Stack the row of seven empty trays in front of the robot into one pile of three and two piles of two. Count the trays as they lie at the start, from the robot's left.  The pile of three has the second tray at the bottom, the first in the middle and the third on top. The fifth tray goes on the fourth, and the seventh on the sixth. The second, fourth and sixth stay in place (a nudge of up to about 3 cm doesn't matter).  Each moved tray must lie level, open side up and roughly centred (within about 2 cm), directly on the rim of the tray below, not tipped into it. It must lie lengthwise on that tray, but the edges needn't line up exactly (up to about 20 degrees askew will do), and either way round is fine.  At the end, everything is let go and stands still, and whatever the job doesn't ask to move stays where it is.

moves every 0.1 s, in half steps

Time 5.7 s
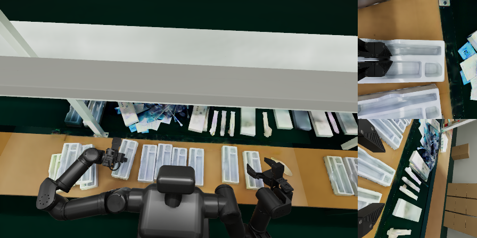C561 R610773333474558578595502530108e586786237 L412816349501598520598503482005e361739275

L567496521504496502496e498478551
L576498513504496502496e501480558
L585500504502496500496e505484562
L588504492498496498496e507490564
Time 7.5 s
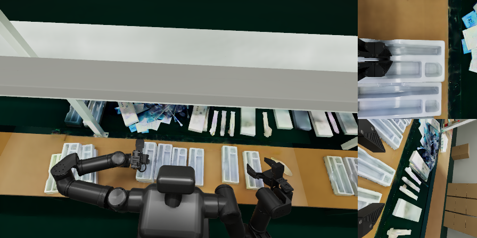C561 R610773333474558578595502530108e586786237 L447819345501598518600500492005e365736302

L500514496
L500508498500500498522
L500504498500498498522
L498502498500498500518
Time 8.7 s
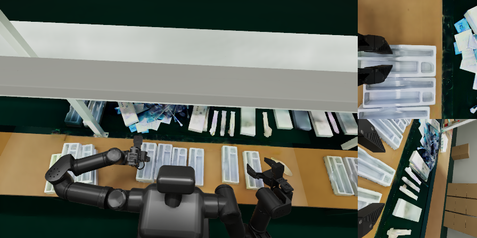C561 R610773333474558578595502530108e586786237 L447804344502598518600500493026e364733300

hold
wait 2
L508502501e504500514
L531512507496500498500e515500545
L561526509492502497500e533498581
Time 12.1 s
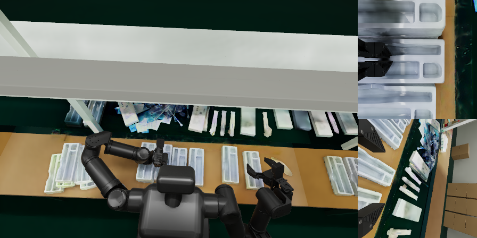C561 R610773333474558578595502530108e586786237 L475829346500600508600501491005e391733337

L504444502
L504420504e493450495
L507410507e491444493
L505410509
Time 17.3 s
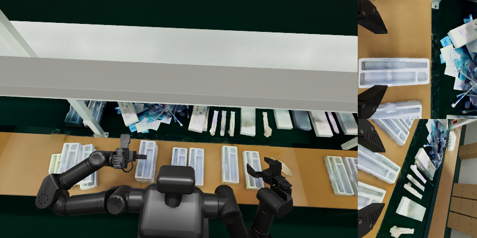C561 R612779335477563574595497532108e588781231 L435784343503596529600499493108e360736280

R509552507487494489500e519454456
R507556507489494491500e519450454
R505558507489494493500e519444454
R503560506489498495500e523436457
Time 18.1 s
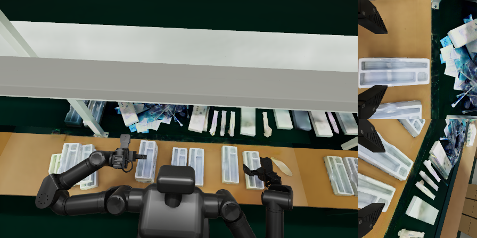C561 R615799340482571568595493532108e597757216 L435784343503596529600499493108e360736280

R511560491493516505500e524426481
R516558484493520507500e523428487
R524558477491524507500e521432492
R527556473491524505500e520436496
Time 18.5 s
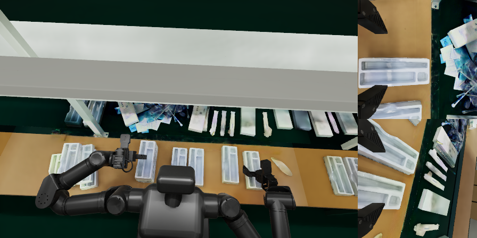C561 R620809338490572568599498516108e601743213 L435784343503596529600499493108e360736280

R529550471490524503500e518442500
R532548464490526503500e514450502
R532542466490522503500e512458503
R528536467490520503500e511466505
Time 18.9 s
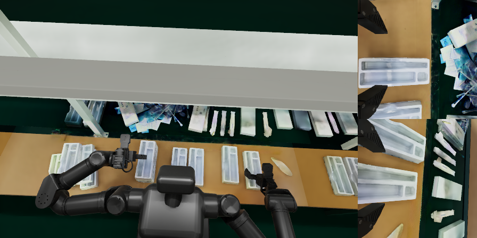C561 R626817332501576565600500499108e604734214 L435784343503596529600499493108e360736280

R521526475494514501500e509474505
R510518483496508500500e504484502
R503510492e502494502
hold
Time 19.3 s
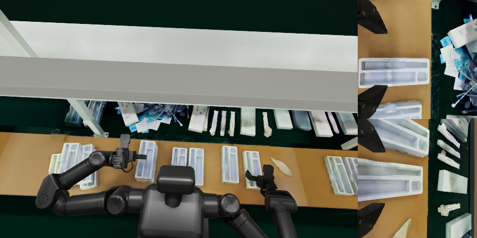C561 R628820330504577563600500494108e605731214 L435784343503596529600499493108e360736280

hold
hold
hold
R500506500484500500460
R500510502470500501460
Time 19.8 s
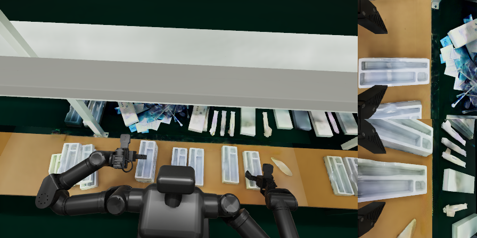C561 R628822328503583556600501493097e608730218 L435784343503596529600499493108e360736280

R502500514468498500460
R505502511468498500460
R504502514468498502460
R505502511468498502464
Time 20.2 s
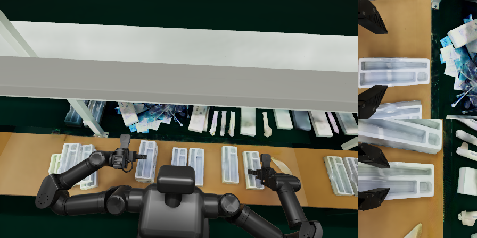C561 R628824329502594534600501493043e619728234 L435784343503596529600499493108e360736280

R505502509468498500477
R505504507466498500490
R501514508482498500500
R503522510
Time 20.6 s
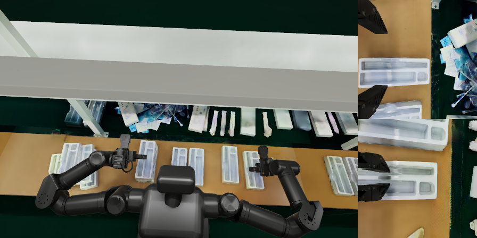C561 R629825331501598518600500494027e625727250 L435784343503596529600499493108e360736280

R502526496
R500522498
R500520500
R500512500498500500474
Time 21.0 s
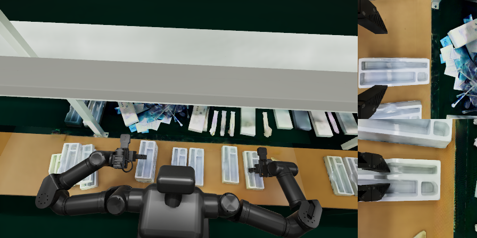C561 R629830330502598517600500494022e626727250 L435784343503596529600499493108e360736280

R500504498498500500474
R500500500500500500482
hold
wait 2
R500486500
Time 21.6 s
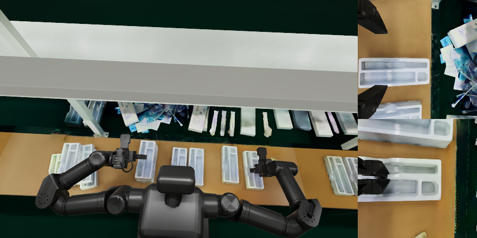C561 R629830330501599517600500494005e626727251 L435784343503596529600499493108e360736280

R500472500
R500434504
R501404506
R503432512
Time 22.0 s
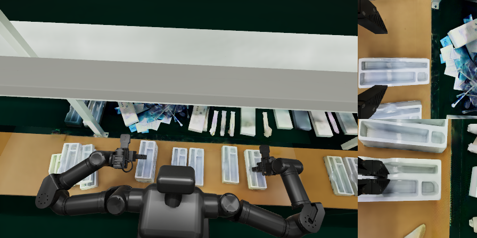C561 R628818330501599516600500494005e625726249 L435784343503596529600499493108e360736280

R503474510
hold
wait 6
R493500509e500500504
R469500528504498500496e504498514
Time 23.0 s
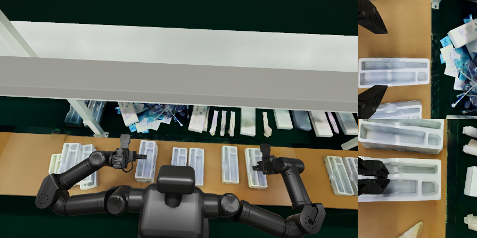C561 R627815332502598518600499494005e625726250 L435784343503596529600499493108e360736280

R437502549508496499496e507496525
R408506555508494499496e508494535
R389508549506496501496e509496543
R383510529500500502496e507498547
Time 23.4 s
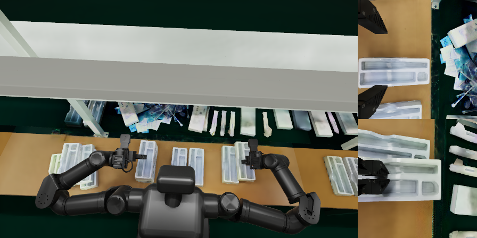C561 R609816342502597523600499494005e627725256 L435784343503596529600499493108e360736280

R386512509496504502496e505502548
R400512491492506503496e505504542
R423512481490506503496e502504534
R454510483492502501496e501504524
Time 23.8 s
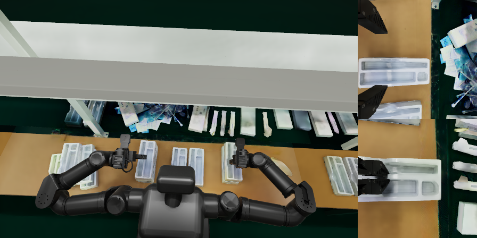C561 R592817341502598519599500489005e628726263 L435784343503596529600499493108e360736280

R481506492e501502512
R494504499
hold
hold
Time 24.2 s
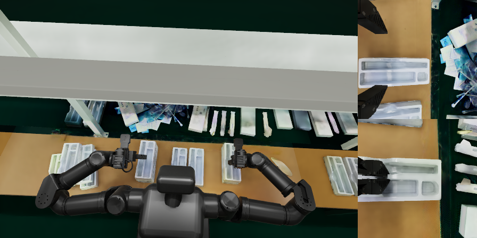C561 R591818341502598518599500490005e628726265 L435784343503596529600499493108e360736280

hold
R498512500
R498520498498500502496
R498520496
R502516498
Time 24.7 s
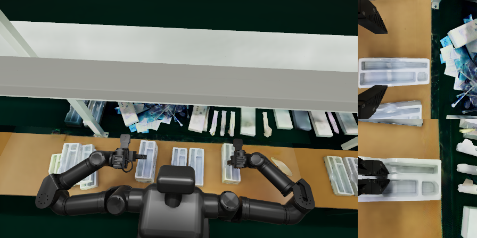C561 R590820341501598517599501490005e628726265 L435784343503596529600499493108e360736280

R500508498500500500522
R500504498500500500522
R500502498500500500518
R500502498498500500507
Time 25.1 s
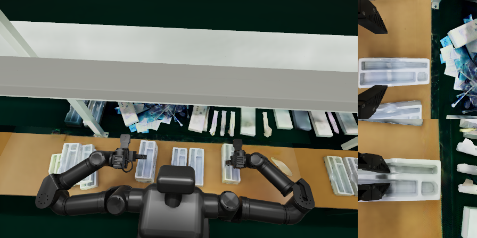C561 R590821341501598517599501490025e628726266 L435784343503596529600499493108e360736280

R500482498
R502462498
R503440506
R503428506
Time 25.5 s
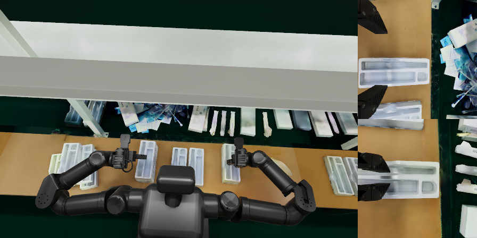C561 R590813340501599515599501490025e628726265 L435784343503596529600499493108e360736280

R501454508
R503484506
hold
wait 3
R494502505e500502504
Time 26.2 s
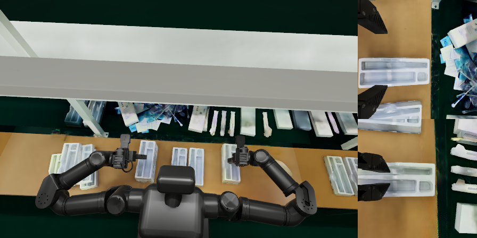C561 R590809341501599517599501490025e628725265 L435784343503596529600499493108e360736280

R474506515e500506520
R444514524502500502500e501512542
R417520530502498504500e499516561
R399526530500496504500e495520579
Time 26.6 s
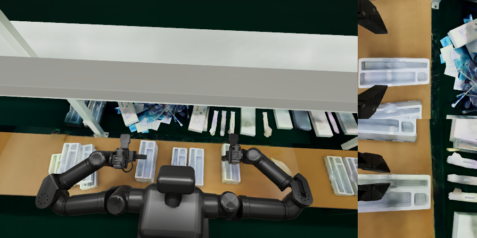C561 R579811346500598519599502489025e627728274 L435784343503596529600499493108e360736280

R382528524498496504500e489524594
R372530509496496504500e479526601
R370532493494496505500e471526602
R375530478492496503500e463526603
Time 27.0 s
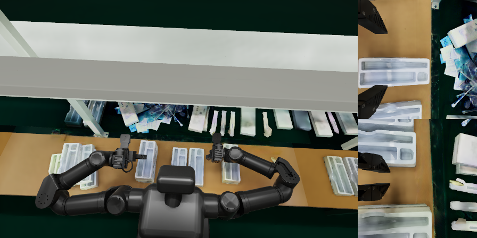C561 R554817348498599517599504489025e623733293 L435784343503596529600499493108e360736280

R386524469492498499500e457524598
R399522459490498497500e452524590
R414518453490496497500e452520576
R434516455492496497500e459516561
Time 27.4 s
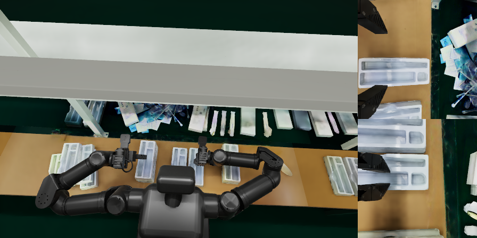C561 R536820341500599511599501490025e614737310 L435784343503596529600499493108e360736280

R453512461494498497500e467510544
R473508475e479506527
R489504489e491502509
hold
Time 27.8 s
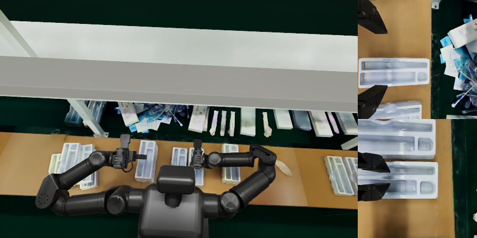C561 R531822337501600509600500490025e610738315 L435784343503596529600499493108e360736280

hold
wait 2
R500510498
R502520498
R502528496
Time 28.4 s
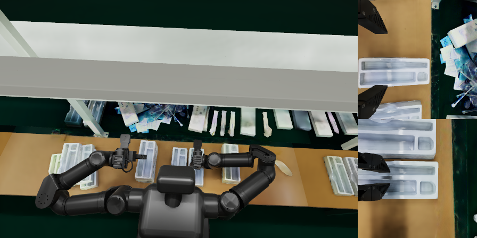C561 R531824337501600510600500490025e610739315 L435784343503596529600499493108e360736280

R500532498e493498509
R500526498e491492511
R502520500
R502518502
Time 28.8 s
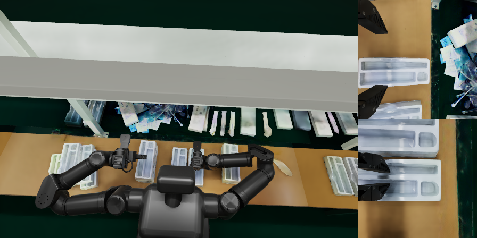C561 R531829337501600509600500490025e609739316 L435784343503596529600499493108e360736280

R500512500498500500475
R500506498498500500475
R498502498498500500483
hold
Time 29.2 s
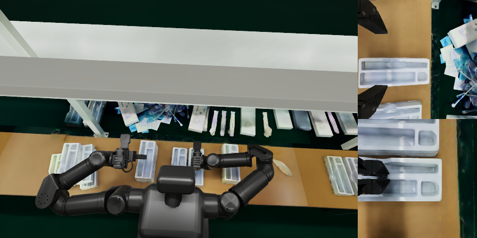C561 R531830337501600509600500490005e609739317 L435784343503596529600499493108e360736280

hold
hold
R500488498
R500474498
R500444502
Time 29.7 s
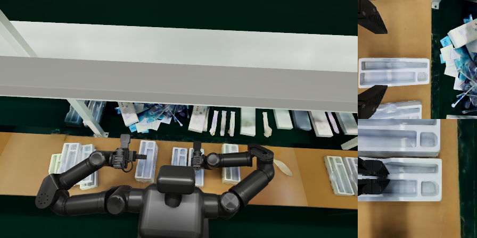C561 R531826336501600507600500490005e609737317 L435784343503596529600499493108e360736280

R501422506e508448499
R499446510e504458502
R501480512
hold
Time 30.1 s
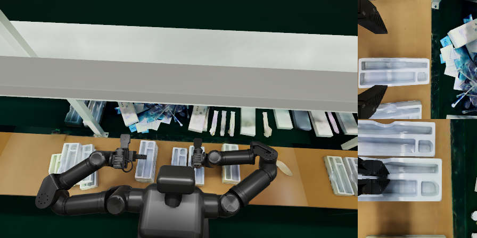C561 R531818337501600508600500491005e610732317 L435784343503596529600499493108e360736280

hold
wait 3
R488500503e489500511
R455500511e463502543
R415500516e424502575
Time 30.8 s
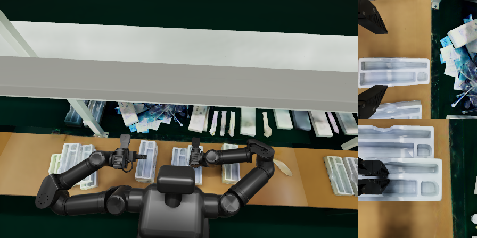C561 R525818338501600508599500489005e604732322 L435784343503596529600499493108e360736280

R387498513e393502589
R380498504502496500496e381502582
R391498496e390500563
R427498492e424500537
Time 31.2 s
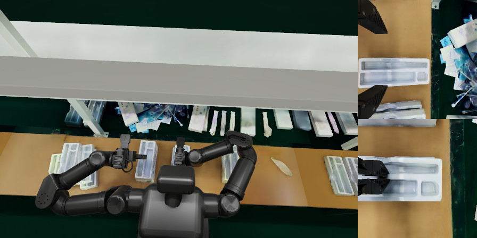C561 R504818339501600508600500490005e585732336 L435784343503596529600499493108e360736280

R467498496e467500514
R492498501
hold
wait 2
R498508500
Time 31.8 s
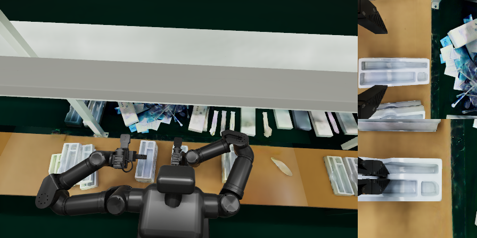C561 R502818339501600509600500491005e581732338 L435784343503596529600499493108e360736280

R498516500
R500518498
R500516498e494488503
R500508500500498500522e493482505
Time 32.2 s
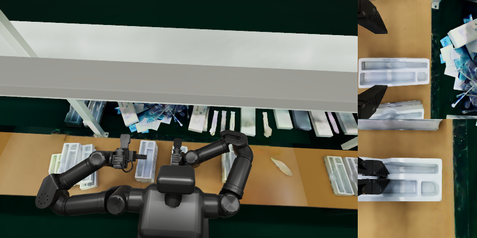C561 R501821338500600508600500491006e580732338 L435784343503596529600499493108e360736280

R502500504502498500522
R502500502500500500518
R500500500500500500507
R500480500
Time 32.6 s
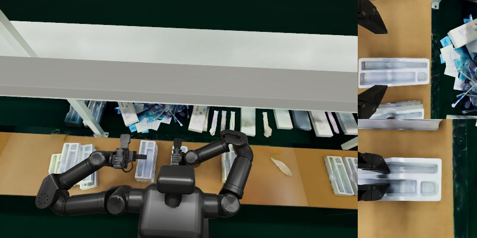C561 R502820339501600509600500491025e580730338 L435784343503596529600499493108e360736280

R500462500
R498450502
R498448502
R506436503512500501540
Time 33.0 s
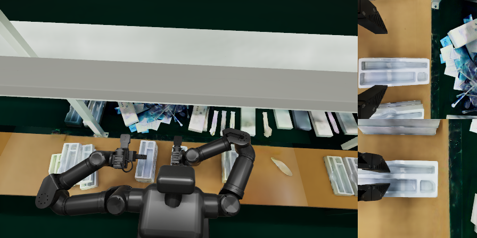C561 R502811339501599510600500491030e581725338 L435784343503596529600499493108e360736280

R512424503524500499540
R516418500530498499540e492424497
R516418500530498499540e485410496
R510450501518498498540
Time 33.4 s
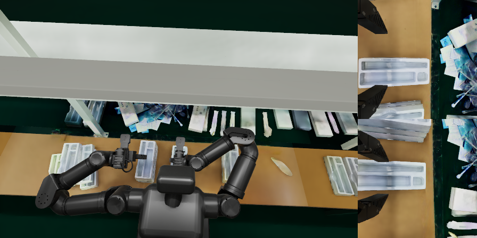C561 R505796339502596528600501491082e580714337 L435784343503596529600499493108e360736280

R504484500506498497532
R502498500500500498518
R500500500500500500507
hold
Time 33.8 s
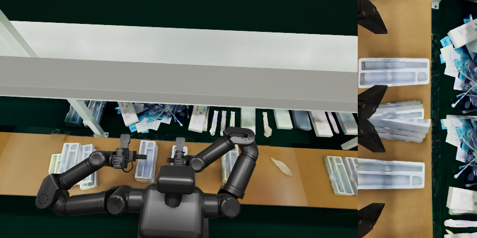C561 R505795339502596529600500491108e580711337 L435784343503596529600499493108e360736280

hold
hold
hold
hold
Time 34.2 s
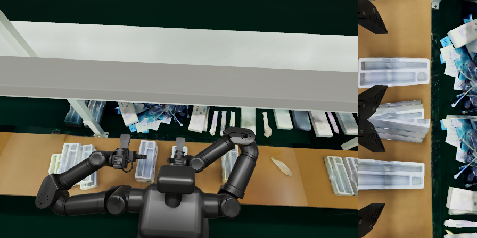C561 R505795339502596529600500491108e580711337 L435784343503596529600499493108e360736280

hold
hold
hold
hold
